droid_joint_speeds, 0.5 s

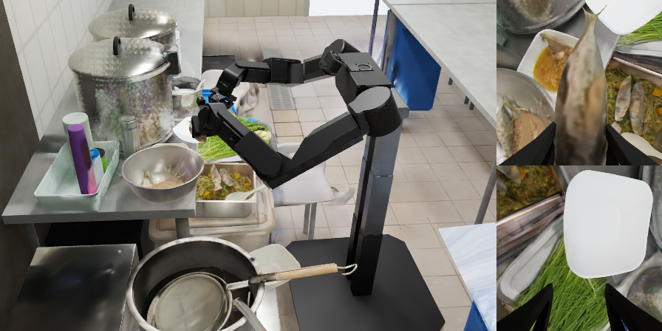R joints -36 52 26 -90 -44 44 78, 471 -366 115, 40 0 -92, 80 -49 35, 49. L joints 63 -6 -59 72 47 -19 -68, 548 -97 169, 35 -47 -81, -92 -34 -20, 40. Camera 553 1565 1164, -9 -82 -56, -99 11 0

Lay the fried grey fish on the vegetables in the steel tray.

[0.00, 0.00, 0.00, 0.00, 0.00, 0.00, 0.00, 0.51, -0.25, 0.04, -0.36, -0.22, -0.53, -0.25, 0.71, 0.63]
